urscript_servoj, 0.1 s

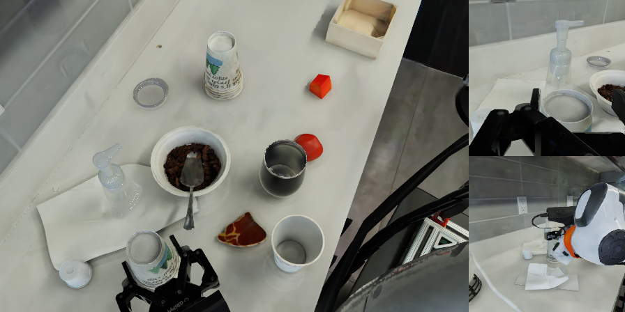R joints 31 5 20 -153 -99 105 -25, 447 193 149, 90 -39 -20, -40 -92 0, 76. Camera 242 255 789, 27 -38 -88, -81 -58 0
servoj([0.5496, 0.0792, 0.3498, -2.6618, -1.7338, 1.8344, -0.4286])
rq_move(35)

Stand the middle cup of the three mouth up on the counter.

servoj([0.5323, 0.1034, 0.3359, -2.6415, -1.7631, 1.8450, -0.4290])
rq_move(34)
